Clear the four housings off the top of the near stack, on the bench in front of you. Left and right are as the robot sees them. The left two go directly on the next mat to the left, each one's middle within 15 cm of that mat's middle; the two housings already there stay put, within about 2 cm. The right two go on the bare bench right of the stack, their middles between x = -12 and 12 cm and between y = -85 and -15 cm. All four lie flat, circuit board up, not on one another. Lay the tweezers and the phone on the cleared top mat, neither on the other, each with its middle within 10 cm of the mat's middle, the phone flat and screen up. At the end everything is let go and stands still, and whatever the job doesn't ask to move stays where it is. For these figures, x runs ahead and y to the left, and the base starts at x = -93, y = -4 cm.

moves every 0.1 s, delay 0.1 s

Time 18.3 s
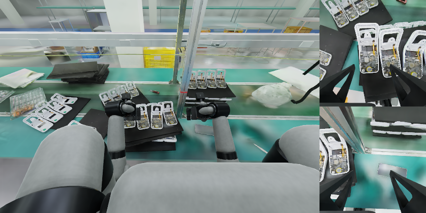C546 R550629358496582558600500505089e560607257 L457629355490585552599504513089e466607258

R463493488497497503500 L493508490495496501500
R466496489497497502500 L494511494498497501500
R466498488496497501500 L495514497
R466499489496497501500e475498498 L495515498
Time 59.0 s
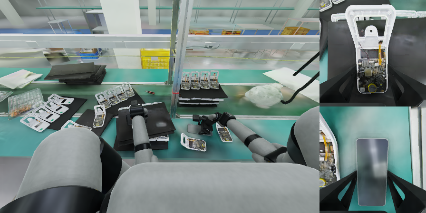C546 R571675363467594506517500599072e593588277 L463653366483586547597505525074e490607268

R500493500 L500494500
R500488501 L500489500
R502482500 L501481499
R502478498 L500475500
R502479498 L502473503
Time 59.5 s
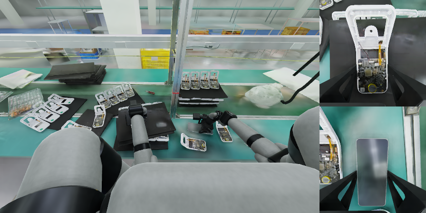C546 R571669364467594508517498599072e596587276 L463649365484587546597504526074e489607268

R502483497 L500475503
R502491496 L500484502
R501497497 L499491502
R500500497 L500495502
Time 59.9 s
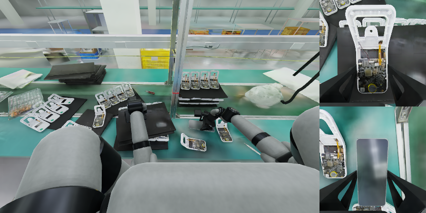C546 R571664364467594508517498599072e598585275 L463644365484587547597504526074e489606269

R500500497 L500495501
R500500497 L500495501
R500500497 L498495501
R500499498 L498497500
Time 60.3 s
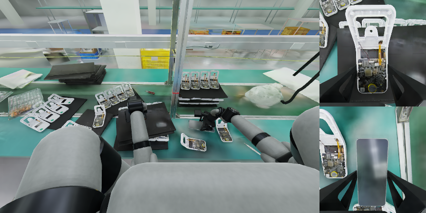C546 R571664364467594507517498599072e598585275 L463643365484587547597504525074e489606269

L499497501
L500498501
L500498501
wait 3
R497489500500501500490 L491500496500502500490
R494478499500502500490 L481501492500504499490
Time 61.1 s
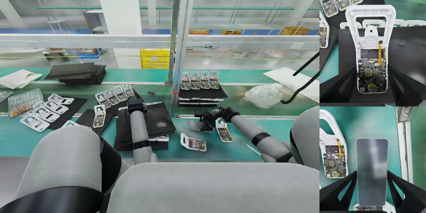C546 R571663363467594506518500598072e599585274 L462643365484587547597505524074e486607268

R482477500500504500490 L472502489500506499490
R472484499500505500490 L466503487500506499490
R464488497500505501490 L466502487500506499490
R476491501501503501490 L478501491500504500490
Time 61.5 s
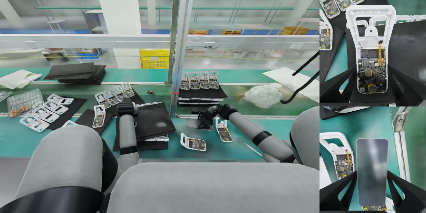C546 R562656361467594507525502597072e599585274 L451644361489587549599503516074e474609263

R476492503502503501490 L479502490500504499490
R472491503502505500490 L475503489500506497490
R462488504502505500490 L464504485500505499490
R471491504502503500490 L477503489500504500490
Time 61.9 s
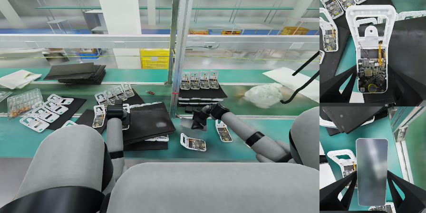C546 R551655359466594508531503595072e596587274 L440644357494587550599502510074e463609259

R473488507503503500490 L479502489500505499490
R472486507503505500490 L474502489500506498490
R462485505503505501490 L464503485500505500490
R471488505503503501490 L478503489500504499490
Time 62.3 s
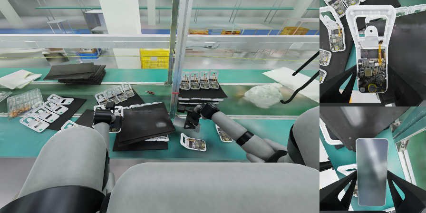C546 R539652359466594509536504593072e591589276 L430645354497586551600501503074e453607253

R474488507503503500490 L479505488499505498490
R472487507503505500490 L474505488500506498490
R462485506503505501490 L464505484499505500490
R471488505502503501490 L479505488499504499490
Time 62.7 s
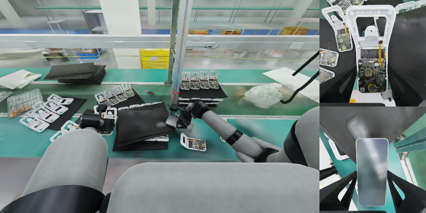C546 R528650358466593511541504591072e585591279 L419646350502586551600500496074e446605248

R473487506502503500490 L479505488499505498490
R472487507502505499490 L474504487500506497490
R462486505503505500490 L463504483499505499490
R470488505503503501490 L478504488499504499490
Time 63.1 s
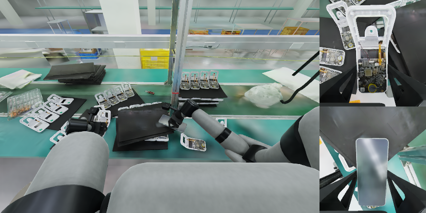C546 R516647357466593513546504589072e578593282 L409647345507586551599499489074e439602244

R473488506503504501490 L479504488499504499490
R472488505502506500490 L475503487500506498490
R463486503502505500490 L464503483499505498490
R470488503502503501490 L477503488499504498490e486488494
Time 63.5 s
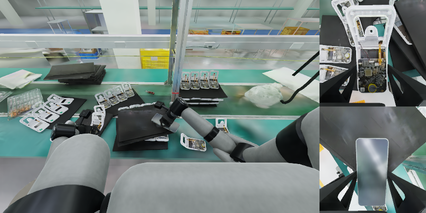C546 R504644357466593515551505586072e568594285 L399649341512586550598497481074e435599242

R472487506503504501490 L484510491500504499490
R471488505502506500490 L483517491500505499490
R462486503502506500490 L479523488499504498490
R470488501502503501490 L487515492499503498490
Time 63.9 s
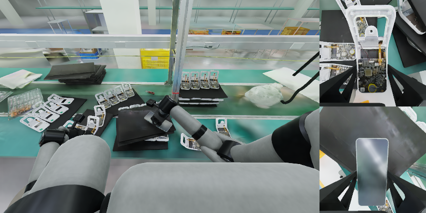C546 R493641357467593518557504582072e558594287 L391655337515586549597497476074e431596241

R471491504502503501490 L497515497500502499490
R469495507501505500490 L501517502501503499490
R460493507501506501490 L500523500
R473490507502504502490 L498515498
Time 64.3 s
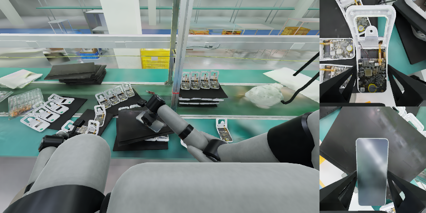C546 R481641357468593519561505579072e546593287 L391663337519586548596495472074e431596243

R479501513502503501490 L498511500
R482514521502503500490 L497512501
R480513517501502501490 L498513500
R485510510 L499511499
